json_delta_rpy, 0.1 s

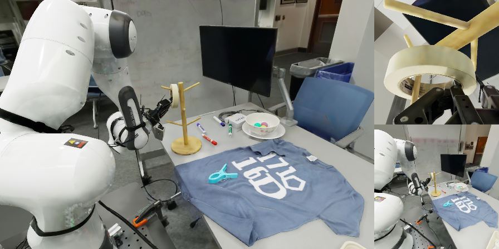R 487 489 256, 93 19 31, 13 63 -77, 22. Camera 87 -339 619, 44 76 -48, 84 -53 -7

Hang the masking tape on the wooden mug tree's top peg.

{"arm": {"grip": 0.00}}
